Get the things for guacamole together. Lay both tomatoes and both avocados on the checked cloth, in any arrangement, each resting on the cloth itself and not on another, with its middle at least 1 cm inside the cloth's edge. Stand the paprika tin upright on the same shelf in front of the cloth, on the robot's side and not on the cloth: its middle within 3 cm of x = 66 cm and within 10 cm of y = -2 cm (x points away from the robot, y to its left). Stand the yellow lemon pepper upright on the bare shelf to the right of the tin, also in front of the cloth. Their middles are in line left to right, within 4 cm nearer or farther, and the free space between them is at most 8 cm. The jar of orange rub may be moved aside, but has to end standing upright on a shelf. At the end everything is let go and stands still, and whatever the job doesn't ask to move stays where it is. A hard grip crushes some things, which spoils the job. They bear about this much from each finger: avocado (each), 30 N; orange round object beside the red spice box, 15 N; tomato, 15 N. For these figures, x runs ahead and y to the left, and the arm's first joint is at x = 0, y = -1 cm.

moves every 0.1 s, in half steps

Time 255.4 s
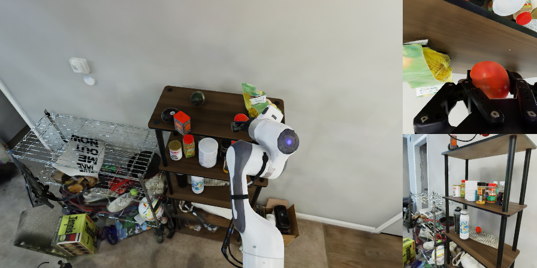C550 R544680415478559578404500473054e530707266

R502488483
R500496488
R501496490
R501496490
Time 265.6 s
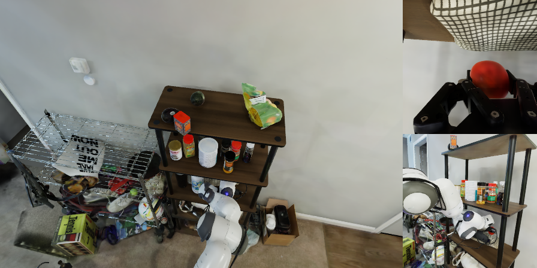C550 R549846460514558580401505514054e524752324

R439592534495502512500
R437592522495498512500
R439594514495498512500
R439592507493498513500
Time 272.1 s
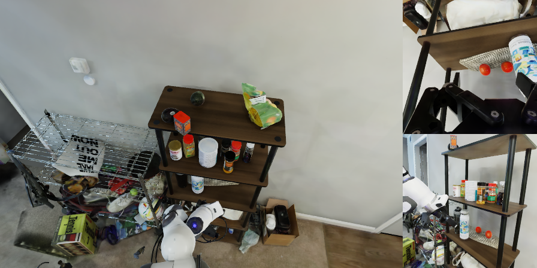C550 R519811382526576560408501539088e482694269

R456350495509468500500e419494332
R457330497512462498500
R457320492514458497500
R455318489512456498500
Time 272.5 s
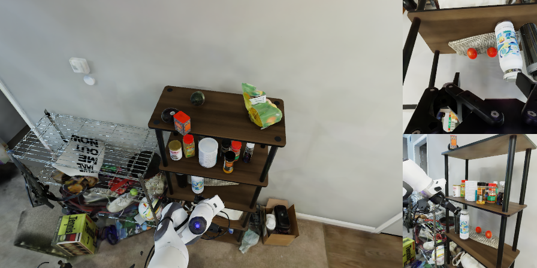C550 R515789382517572568403501524088e474694248

R453320490513454499500e453536347
R455320493513454499500
R457316501514454501500
R467362507510466501500
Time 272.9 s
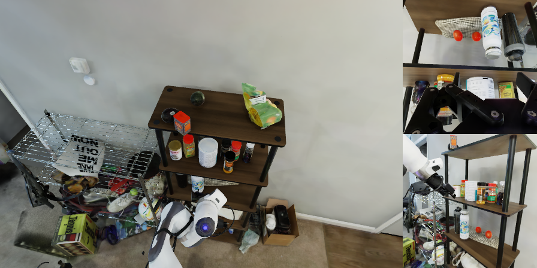C550 R510766380504567574400500505088e469699229

R470360512510466501500
R470356517509464500500
R470336524510460501500
R471316526511456503500
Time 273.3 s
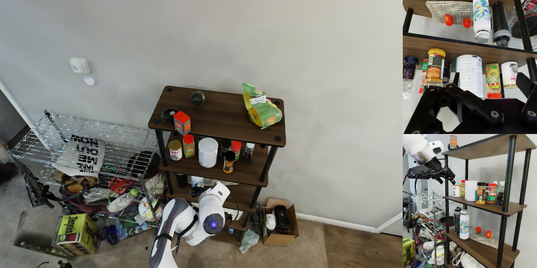C550 R508748380493564577400500491088e469701223

R476358523508466502500
R476358523508466502500
R474354524508464502500e550482520
R472334527508458502500e561478530
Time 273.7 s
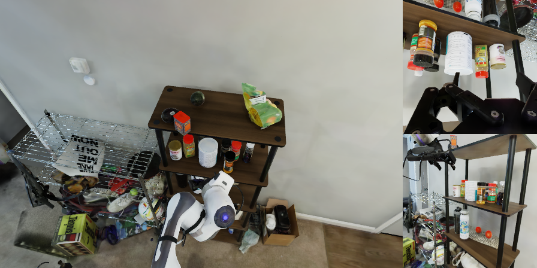C550 R505728381482561577403500477088e472701222

R474318531511456503500
R484362532508466502500
R486364536505466502500
R484360537505464502500
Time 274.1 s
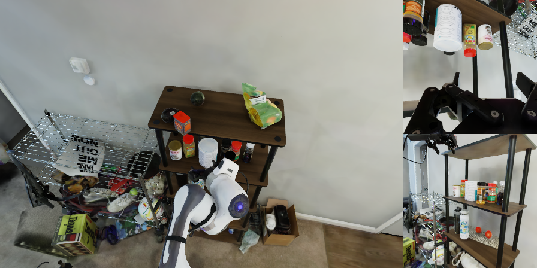C550 R503708382469556576407499463088e479699225

R477340549504458500500
R477326561504454500500
R482368558504464500500
R477380582501462497500
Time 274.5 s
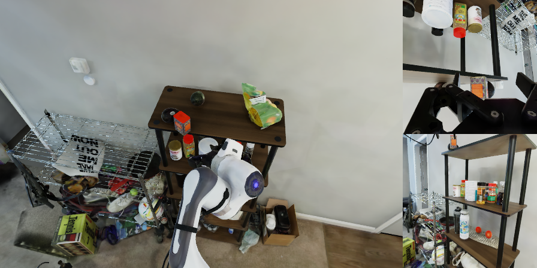C550 R501689385457555571414499449088e485695236

R469382600501458497500
R463384613500456496500
R463392622499456494500
R471424599498466492500
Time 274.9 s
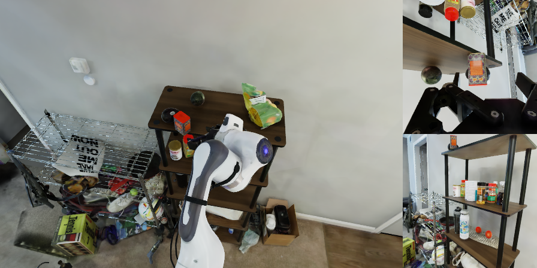C550 R497676396445556563423497436088e490693255

R478452572500476491500
R482470545502484492500
R481472522504488495500
R482472508505488497500
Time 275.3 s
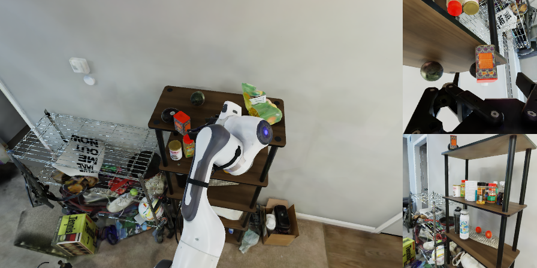C550 R497674403444558560426498433088e492694268

R481474504503488498500
R485478506505490497500
R491480508505494497500
R494484506
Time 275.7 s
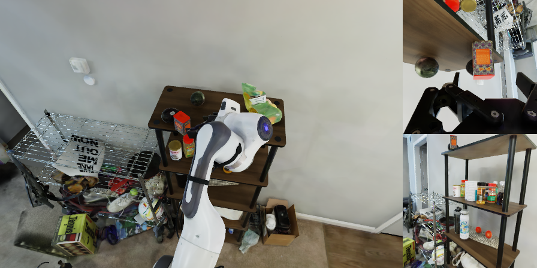C550 R495672404442558558429499430088e493694270

R496490500
R499494498
R500498496
R503500496
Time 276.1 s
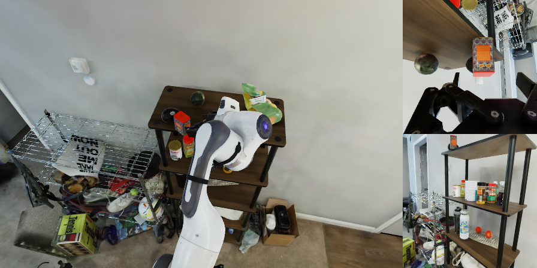C550 R495671404442557558429500429088e493694271

R501502497
R501502497
R500502496
R500502496
R500502496
R500502496
R500502496
R498502497
R500502496
R500502496
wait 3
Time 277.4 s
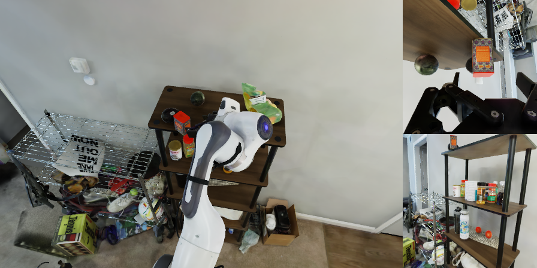C550 R495671403442557558429500429088e493694271

hold
hold
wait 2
R483514519
R469528534
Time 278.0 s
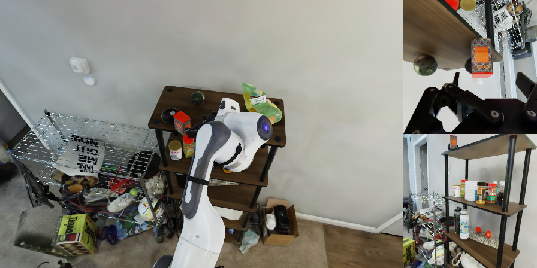C550 R494672403442557557430499429088e493694270

R454540549
R453544554
R459544553
R470536544
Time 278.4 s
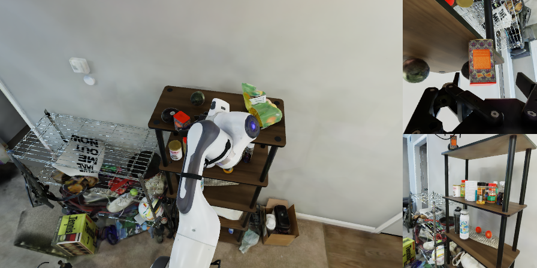C550 R486678410440557556431498428088e491694271

R479528537
R486522533503504496500
R492518530503504496500
R493516529503504496500
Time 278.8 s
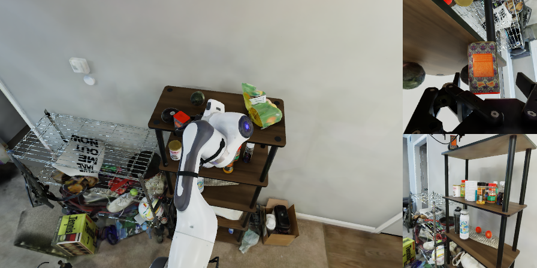C550 R482681412440557556431498428088e491694271

R495514528503506496500
R495512528503506496500
R495512528502504495500
R495512528502504495500
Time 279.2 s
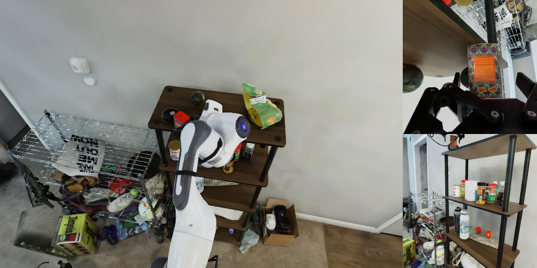C550 R481683414440557556431498428088e490694271

R499508526503504496500
R502506524503506496500
R505504520503506496500
R505502518503504496500
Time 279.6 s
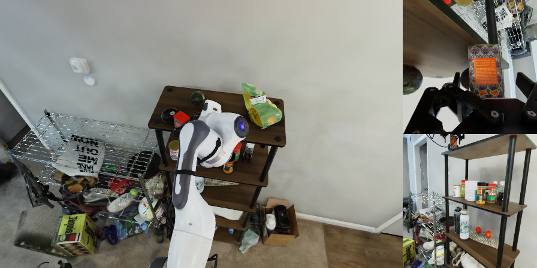C550 R480684415440557556431498428088e490694272

R505500518503504496500
R505500518503504496500
R504500516503504496500
R502500512
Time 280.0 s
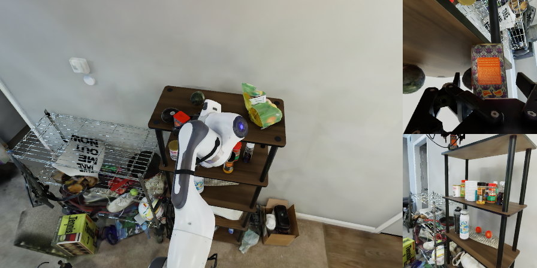C550 R480684416441557558430499429088e490694272

R502500508
R502498503
hold
hold
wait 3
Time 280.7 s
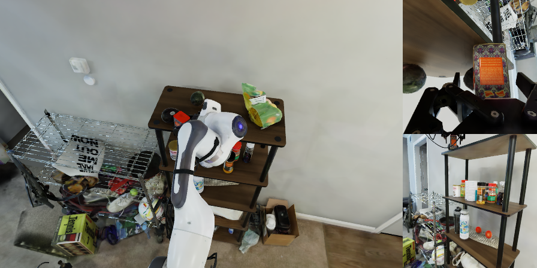C550 R480684417442557558429500429088e490694272

hold
hold
hold
hold
R500502500498500501460
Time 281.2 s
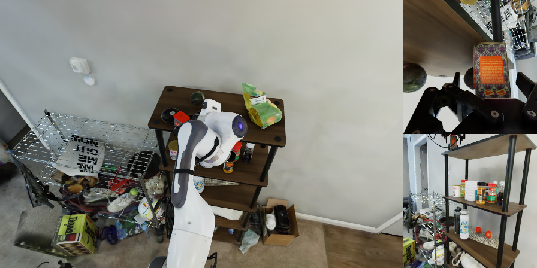C550 R481684417442557558429500429087e490695272

R500500500498500501460
R499488498498500501460
R501478497498500501460
R510462485498500501469
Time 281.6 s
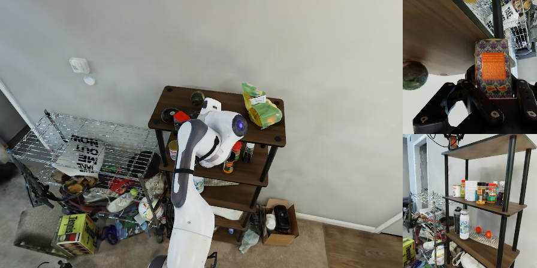C550 R481682418442556559429501430051e490695273

R519454473497498499478
R529450465497498499487
R533448461497498499487
R523464471498498501487
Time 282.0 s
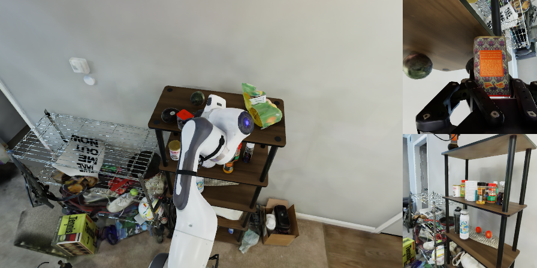C550 R485676413443557559428501430046e491695274

R511478482
R500490491
R495496496
R495496496
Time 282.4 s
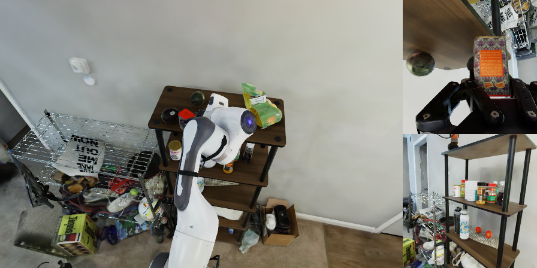C550 R486674413444558559428501430046e492695274

R494496494
R494494494
R497492495
R498494497
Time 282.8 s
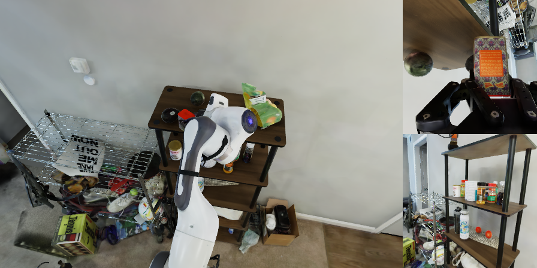C550 R486674412442557558429500429046e492695275

hold
hold
hold
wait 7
R502504483496510497490
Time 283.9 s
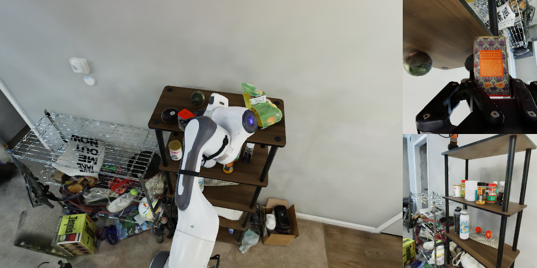C550 R486674412442557558429500429046e492695274

R502510467494518494490
R506522441490532490490
R505532419489542488490
R504550406489546488490
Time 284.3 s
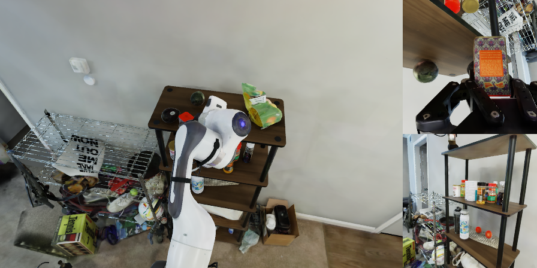C550 R487675407453563562419499441046e490694267

R502568398490548490490
R503564420493536492490
R505580431494534494490
R511594441494536494490
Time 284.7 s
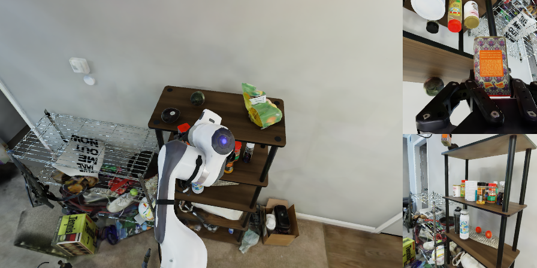C550 R486681397467568566410497457046e486693250

R512594452496536493490
R510600457498534492490
R509604463501534493490
R512610464501534493490
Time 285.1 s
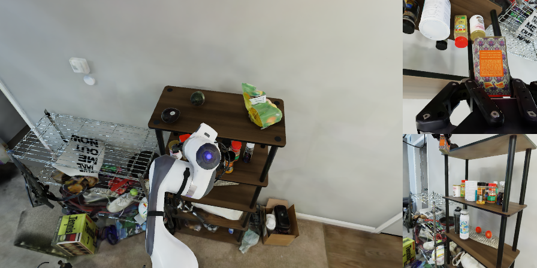C550 R487694394478570568404496473046e482694241

R512588468502526492490
R512588468502526492490
R513590470505528493490
R513600470504532491490
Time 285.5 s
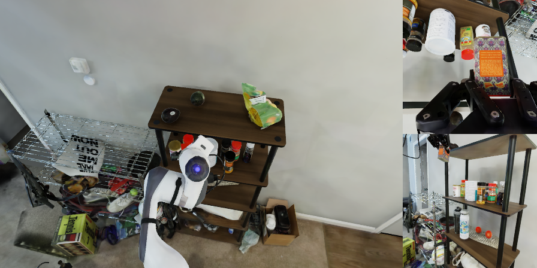C550 R487706393487571569401496486046e477696235

R511582471504524491490
R512584468504524491490
R515584469504526491490
R516594468504530491490
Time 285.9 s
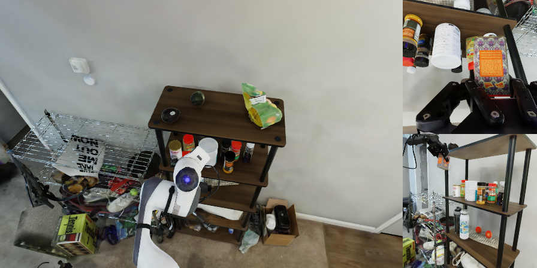C550 R487718391496572569400496498046e472697231

R513576470504524491490
R513578470504524491490
R516580471504524491490
R518590471503526489490
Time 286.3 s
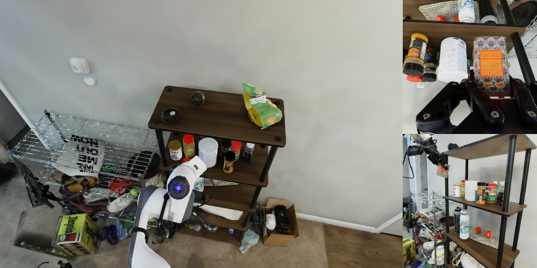C550 R488730390504573568401496510046e468699230

R515572473503520489490
R518574474505518488490e474518474
R520576475506518490490e476516474
R520586475506520490490
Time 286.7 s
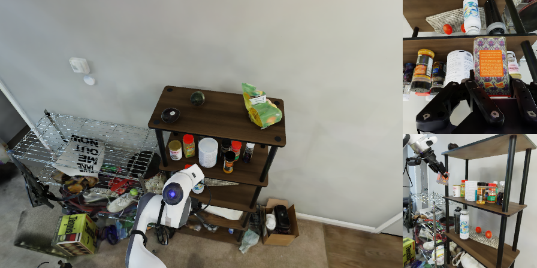C550 R489742389511574566402496520046e464700230

R517568477506516490490
R519570476505514488490
R519572478505512488490
R522582478505512488490
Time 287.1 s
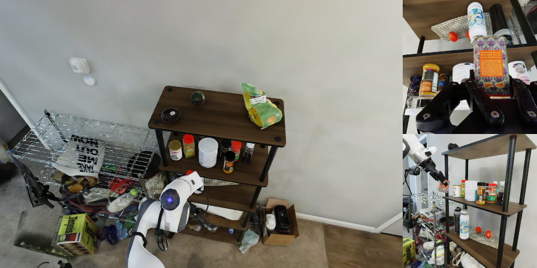C550 R490754388516574565404496528046e461700231

R520564479506508490490
R521568484506506490490
R523574487506504490490
R523586492506504490490
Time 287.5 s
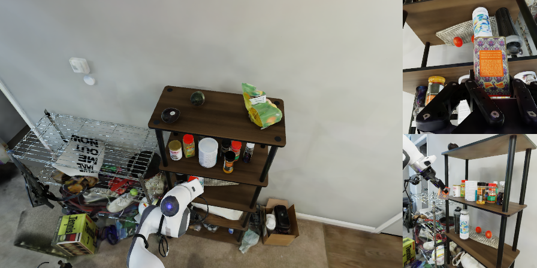C550 R493765387520574565406497533046e460700233

R519570494506502490490
R520572495506500490490
R520574495506498490490
R523584496505496493490
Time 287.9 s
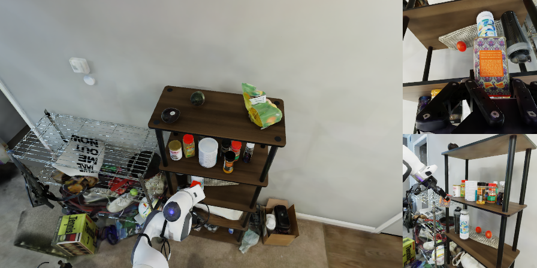C550 R496777387522573565406497535046e460699239

R516568496505496493490
R517572497505494493490
R516576500504492491490
R519586501504492491490
